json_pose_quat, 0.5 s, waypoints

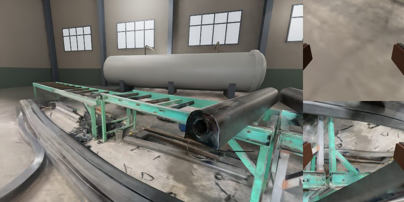R 319 -434 851, 56 6 -82, 17 97 18, 74. L 634 470 173, 74 2 -67, 1 -100 -1, 74. Base. Head 0 12. Camera 112 0 1039, 98 0 -20, 0 -100 1
{"right": {"position": [0.319, -0.434, 0.851], "rotation": [0.290, 0.106, 0.949, 0.062], "gripper": 0.074}, "left": {"position": [0.634, 0.470, 0.173], "rotation": [0.009, -0.915, -0.002, -0.404], "gripper": 0.074}, "base": [0.000, 0.000, 0.000], "head": [0.000, 0.202]}

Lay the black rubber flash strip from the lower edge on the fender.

{"right": {"position": [0.320, -0.433, 0.851]}, "base": [0.022, 0.011, 0.047]}
